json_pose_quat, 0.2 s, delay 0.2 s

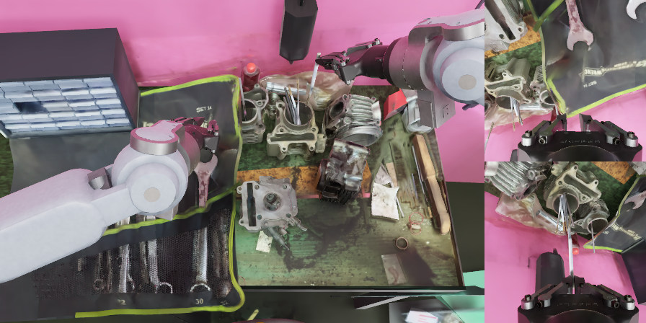R 564 -128 291, 57 44 -69, -54 84 10, 3. L 506 82 203, 65 -23 -72, 34 94 0, 20. Camera 114 51 918, 39 -3 -92, -9 -100 0
{"right": {"position": [0.564, -0.128, 0.291], "rotation": [0.363, -0.240, 0.888, 0.152], "gripper": 0.003}, "left": {"position": [0.506, 0.082, 0.203], "rotation": [0.366, 0.160, 0.914, -0.063], "gripper": 0.020}}

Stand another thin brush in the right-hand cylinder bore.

{"right": {"position": [0.575, -0.113, 0.228], "rotation": [0.353, -0.318, 0.870, 0.130], "gripper": 0.000}}
